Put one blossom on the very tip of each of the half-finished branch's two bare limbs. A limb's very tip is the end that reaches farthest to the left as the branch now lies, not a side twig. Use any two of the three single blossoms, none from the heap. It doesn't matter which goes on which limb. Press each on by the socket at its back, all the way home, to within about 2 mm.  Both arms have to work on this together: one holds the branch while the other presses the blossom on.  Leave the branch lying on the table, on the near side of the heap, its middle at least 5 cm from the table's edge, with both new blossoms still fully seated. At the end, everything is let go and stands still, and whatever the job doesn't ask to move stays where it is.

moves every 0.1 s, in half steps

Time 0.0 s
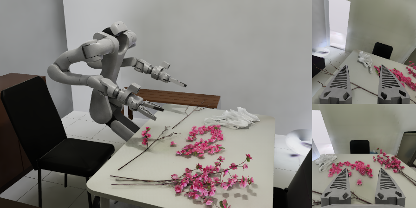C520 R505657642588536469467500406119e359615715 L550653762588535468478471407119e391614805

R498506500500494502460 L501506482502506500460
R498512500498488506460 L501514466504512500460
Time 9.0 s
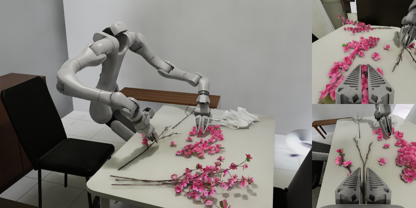C520 R498699648535578551583500444023e387613623 L566698672486565425402500518021e524623799

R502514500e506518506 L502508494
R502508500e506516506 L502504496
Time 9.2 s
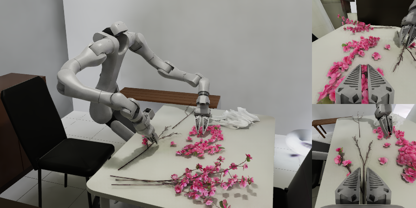C520 R499700648535578551583499444023e388615623 L566699671486565425402500518021e524624798

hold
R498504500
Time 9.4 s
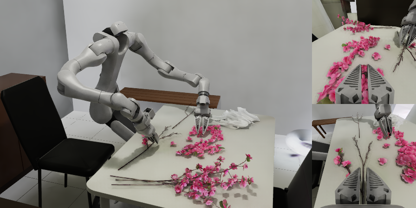C520 R499700648536578551583499444023e388615624 L566699671486565425402500518021e524624798

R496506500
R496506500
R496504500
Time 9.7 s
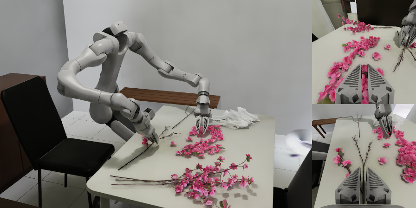C520 R499700648535579551583499444023e388615624 L566699671487565425402500518021e524624798

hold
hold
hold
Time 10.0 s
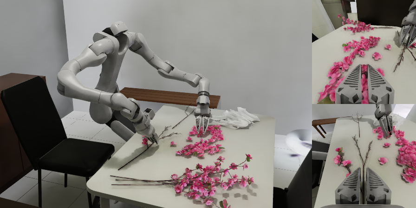C520 R499700648535579551583499444023e388615624 L566699671487565425402500518021e524624798

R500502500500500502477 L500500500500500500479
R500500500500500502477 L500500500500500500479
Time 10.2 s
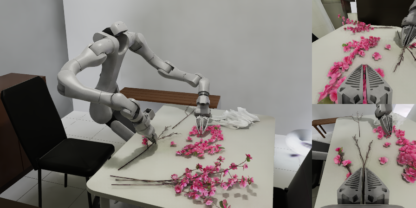C520 R499701648535579551583500444006e388615624 L566699671487565425402500518007e524624798

R502498498500500500493 L500500500500500500494
L500500500500500500493
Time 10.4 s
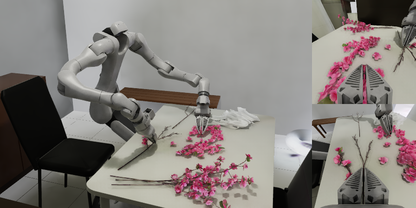C520 R499701648534579551583500444004e388615624 L566699671487565425402500518008e524624798

L500500500500500500493
L500500500500500500493
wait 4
R500492502 L502486508
R500488500 L503472518
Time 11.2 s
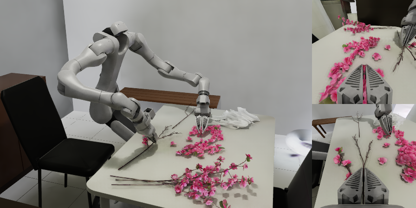C520 R499700647535579551583499444004e388615623 L566697671487565425402501518008e524623800

R496478502500496496497 L486454541496504498493
R494470502500492492497 L466442559492508496493
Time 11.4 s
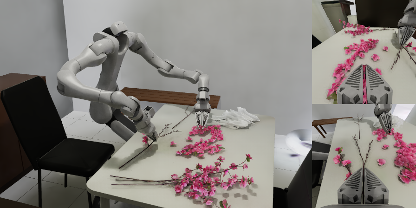C520 R499696647536578551584498445004e387615624 L565691675487563424402504520008e522623805

R494468504499484484497 L441452572486518487493
R494470502497478478497 L427460573481526481493
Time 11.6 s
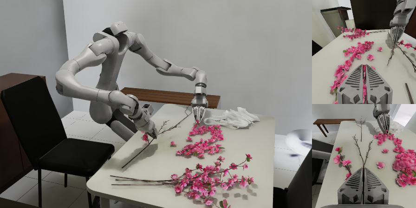C520 R499693648538576553587492451004e386616625 L560685681486559421404511526008e518622814

R494470500499476474497 L411470574479530479493
R494470500499476474497 L407474574477532479493
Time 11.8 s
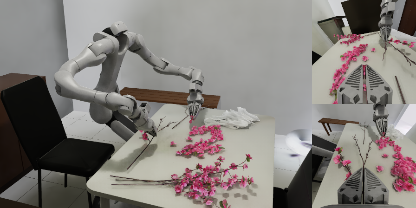C520 R499689648539572557590484458004e385616626 L553681688482554418408521534008e513621822

R496470496497478474497e494488498 L403476572477534479493e459474570
R500466496497478474497e500482490 L405474568479536479493e470470557
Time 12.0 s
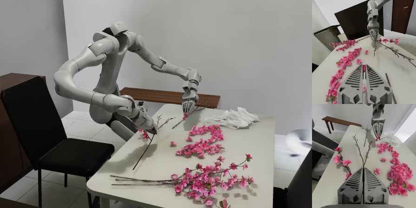C520 R499686648542569559590474466004e385616626 L543678694476549416415531543008e509619829

R494474500499480480497 L418474553481532479493
R496478500499484482497 L425476535483528483493
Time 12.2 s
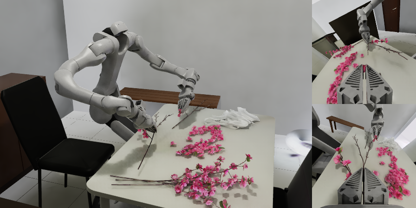C520 R499683647543566561590468472004e385615625 L536675699470545416423541549008e507618832

R498486502498488488497 L438484509490516492493
R498494502500492494497e502484490 L454488492496506498493
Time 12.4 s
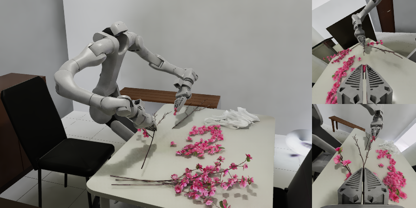C520 R499681647543565563590464475004e386615625 L530673699467543416427544551008e506617833

Re500480488 L471494487e500486508
R494504504 L486502489e506486504
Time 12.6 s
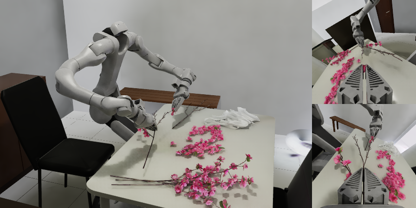C520 R499681647543564563590463476004e386614624 L527674697467543416427545552008e506617834

R494506506 L498500496
R498504504 L502496498
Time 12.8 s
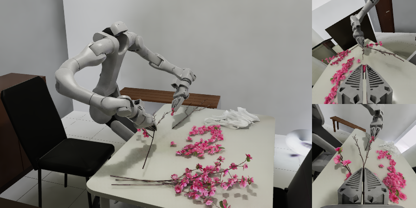C520 R499681647543565563590464476004e386613624 L527673697467543416427545552008e506616834

hold
hold
R498502502
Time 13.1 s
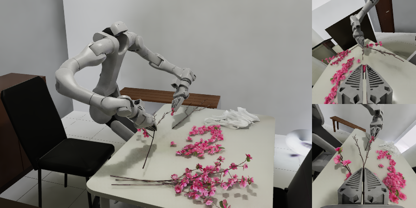C520 R499681647543565563590464476004e386613624 L527673697467543416427545552008e506616834

hold
hold
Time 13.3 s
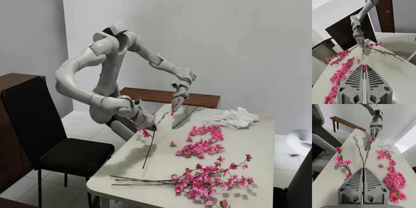C520 R499681647543564563590464476004e386613624 L527673697467543416427544552008e506616834

hold
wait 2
L498492496
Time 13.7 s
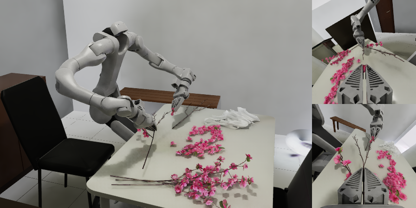C520 R499681648543564563590464476004e386613624 L527673697467543416426544552008e506616834

L494486490
L491488486
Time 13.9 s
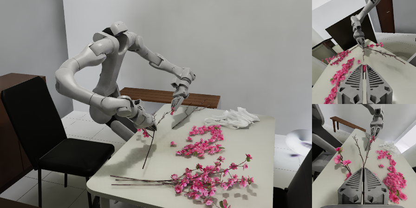C520 R498681648543564563590464476004e386613624 L526672696467543416426544552008e507616834

L489492486
L489496486
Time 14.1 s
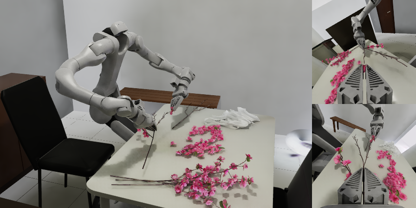C520 R498681648543564564590464476004e386613624 L525671694467543416426544551008e507616834

L490500488
L490502490
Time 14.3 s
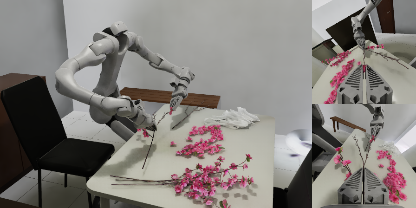C520 R498681648543564564590464476004e386613624 L524670693467543416426544551008e507616834

L492502490
L492502490
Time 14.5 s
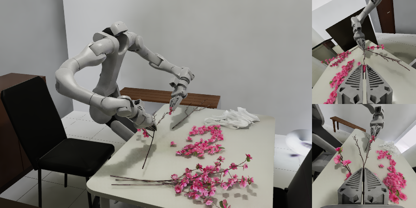C520 R498681648543564563590464476004e386613624 L523670692467543416426544551008e507616834

L492502490
L492502492
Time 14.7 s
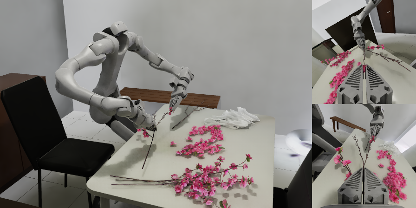C520 R498681647543565563590464476004e386613624 L523670692467543416426544551008e507616833

L492502494
L494500496
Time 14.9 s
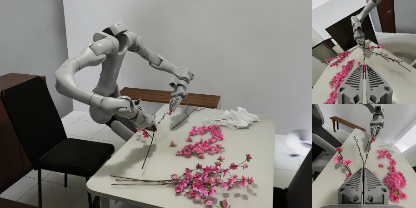C520 R498682647543565563590464476004e386613624 L523671691468544416426544551008e507616833

L494500496
L492500498
R500498504 L492502498
R500498504 L492502498
R502498504 L494500498
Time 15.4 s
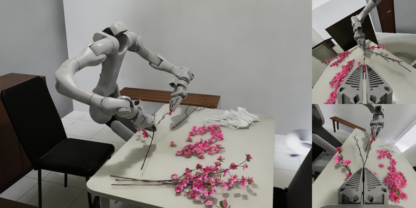C520 R498682647542565563590465476004e386613624 L523671691468544416426544551008e507616833

R502496502 L494500498
R502496502 L494500498
R502496502 L494502498
R502496502 L494502498
R504496502 L494500498
R504496502 L494500498
R502496502 L494502498500500500540
R502496502 L494502498500500500540
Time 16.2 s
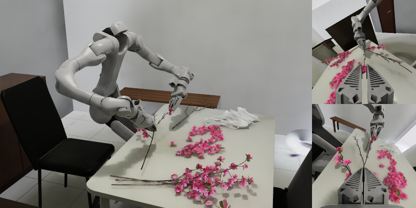C520 R498682647542565563590465476004e386613624 L523670691468543416426544551029e507617833

R504498502 L494502500500500500540
L498504502502500500525
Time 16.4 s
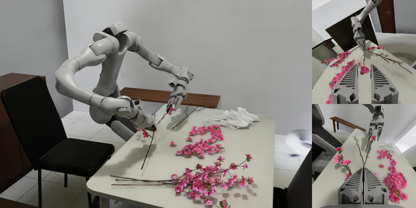C520 R498682648542565564590464476004e386613624 L522670691467543416426544551055e507617833

L500502502502500500516
L502502502500500500506
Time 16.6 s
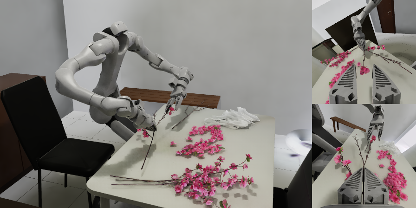C520 R498682648542564564590464476004e386613624 L522670691467543416426543551064e507617833

hold
hold
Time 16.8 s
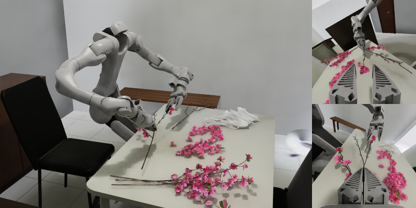C520 R498682648542564564590464476004e386613624 L523671691468543416426543551065e507617833

hold
hold
hold
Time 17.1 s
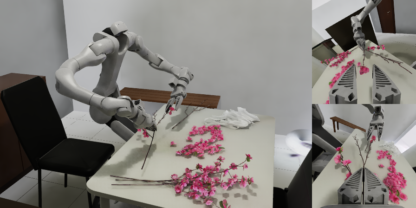C520 R498681648543564564590464476004e386613624 L522670691467543416426544551065e507617833

hold
hold
L506498510
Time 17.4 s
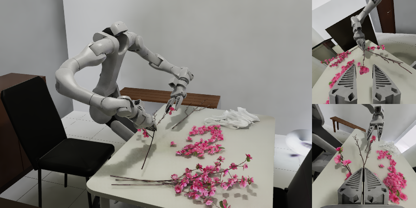C520 R498681648543564564590464476004e386613624 L523671691467543416426544551065e507616833

L511496520
L533498527502498500500
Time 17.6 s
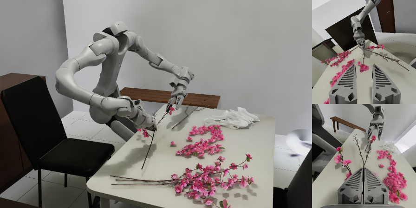C520 R498681648543564564590464476004e386613624 L524671694468544416426544551065e507616834

L551500528
L570510505518490503500
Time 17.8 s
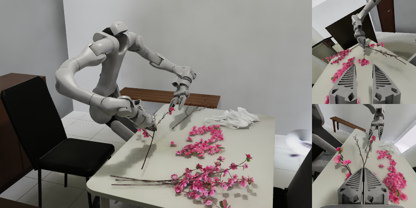C520 R498681648543564564590464476004e386613624 L528672696468545417426543552065e507615834

L581518477534482505500
L588526450542478506500
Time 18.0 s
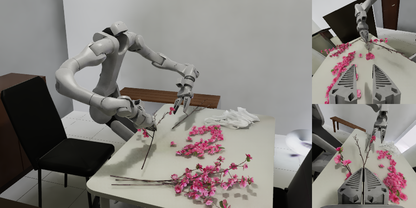C520 R498681648543564564590464476004e386613624 L537676694472557422421533552065e513614829

L593528432540476504500
L575524417540476504500
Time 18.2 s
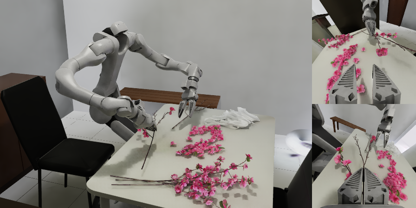C520 R498681648543564564590464476004e386613624 L543680690476565428418526551065e518615823

L560524410540476504500e585476371
L532522401542474504500e580464349
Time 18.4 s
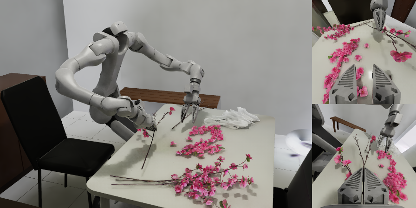C520 R498681648543564564590464476004e386613624 L548686680480577440412514546065e527613807

L524520397542474502500
L508512404534478503500
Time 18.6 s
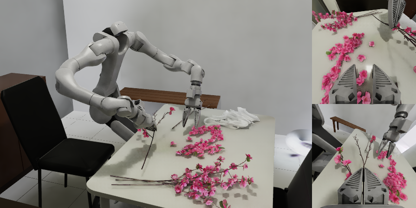C520 R498681648543564564590464476004e386613624 L549690671484585450408506540065e533610791

L499510418528482503500
L496506444520488503500e514452392
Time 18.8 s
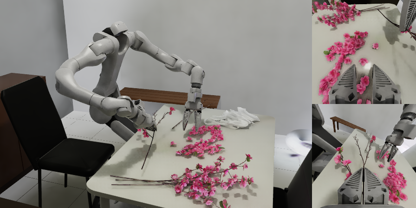C520 R498681648543564564590464476004e386613624 L549692665485589457406501535065e535606778

L496500462512494500500e509456428
L507494480506496498500
